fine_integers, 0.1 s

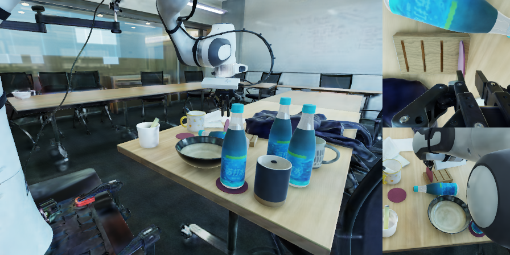R 727 176 127, 22 9 -97, -43 90 -1, 22. Camera 91 -380 325, 60 74 -30, 78 -62 0
72718,17648,12666,-6344,28314,606,2215

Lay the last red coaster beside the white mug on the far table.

73297,17813,12362,-6288,28182,827,2162
